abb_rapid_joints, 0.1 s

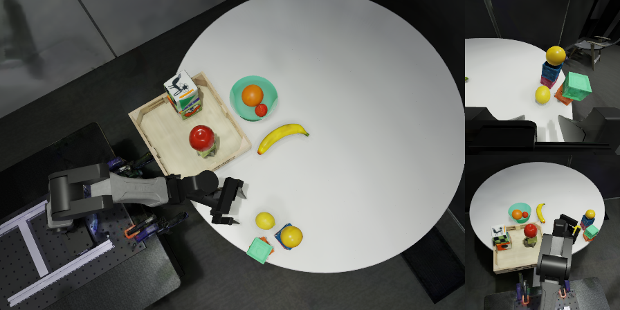R joints -18 119 58 31 26 10, 451 -216 71, 61 -65 -46, -71 -70 7, 74. Camera 394 -290 1123, 11 21 -97, 87 -49 -1
MoveAbsJ [-17.9,119.2,57.7,31.2,25.8,9.7], vmax, fine, tool0;
g_MoveTo 73.9;

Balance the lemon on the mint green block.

MoveAbsJ [-17.4,122.4,57.9,37.3,29.0,11.3], vmax, fine, tool0;
g_MoveTo 74.0;
